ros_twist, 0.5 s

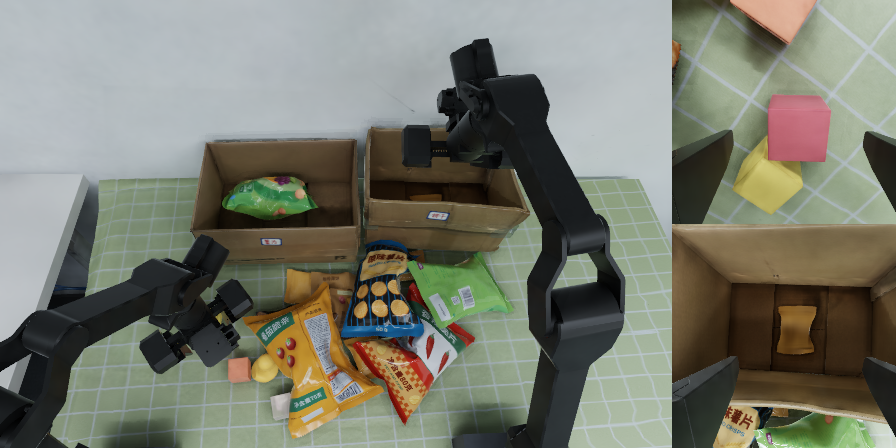R 479 -240 246, 36 2 -93, -3 -100 -4, 76. L 251 192 49, -1 -1 -100, -60 80 0, 76. Camera 3 -29 878, 50 -2 -87, -4 -100 0

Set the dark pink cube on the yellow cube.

right_twist: {linear: {x: 0.000, y: 0.000, z: 0.000}, angular: {x: 0.00, y: 0.00, z: 0.00}}
right_gripper: {position: 0.076}
left_twist: {linear: {x: 0.000, y: 0.002, z: -0.046}, angular: {x: -0.01, y: -0.01, z: 0.01}}
left_gripper: {position: 0.051}
